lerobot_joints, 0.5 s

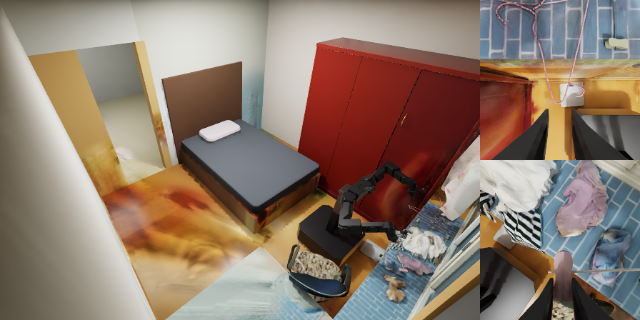R joints -96 63 71 -96 -97 1 82, 585 -307 184, 42 31 -85, 58 -81 -1, 20. L joints 130 -84 -114 120 93 36 -75, 486 410 129, 49 1 -87, 1 -100 0, 24. Torso joints 180. Base. Camera 670 -1973 1852, -62 50 -61, 63 78 0
{"right_j1.pos": -95.8, "right_j2.pos": 63.4, "right_j3.pos": 71.2, "right_j4.pos": -95.9, "right_j5.pos": -96.6, "right_j6.pos": 1.4, "right_j7.pos": 82.0, "right_grip.pos": 20, "left_j1.pos": 129.8, "left_j2.pos": -83.9, "left_j3.pos": -113.9, "left_j4.pos": 120.0, "left_j5.pos": 92.7, "left_j6.pos": 35.9, "left_j7.pos": -74.7, "left_grip.pos": 24, "t1.pos": 180.0, "forward.pos": 0.0, "left.pos": 0.0, "turn_left.pos": 0.0}

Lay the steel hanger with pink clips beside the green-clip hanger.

{"right_j1.pos": -99.7, "right_j2.pos": 56.5, "right_j3.pos": 76.7, "right_j4.pos": -97.9, "right_j5.pos": -99.6, "right_j6.pos": 1.1, "right_j7.pos": 78.8, "right_grip.pos": 0, "left_j1.pos": 130.1, "left_j2.pos": -84.0, "left_j3.pos": -113.9, "left_j4.pos": 120.1, "left_j5.pos": 92.7, "left_j6.pos": 35.9, "left_j7.pos": -74.8, "left_grip.pos": 25, "t1.pos": 180.0, "forward.pos": 0.0, "left.pos": 0.0, "turn_left.pos": 0.0}
